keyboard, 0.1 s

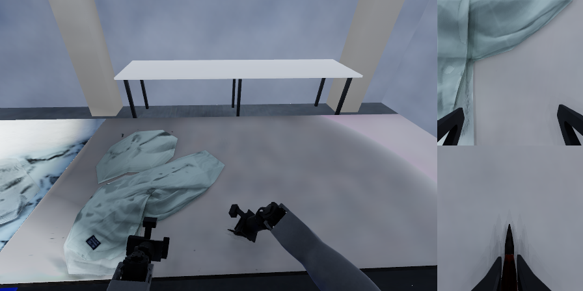R 77 782 505, -57 79 23, 35 -1 94, 15. L -242 743 443, -9 63 77, 99 15 0, 89. Base. Camera 828, 0 58 81, 100 0 0

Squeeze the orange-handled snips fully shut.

R> a1 f10 s4 e1 x15
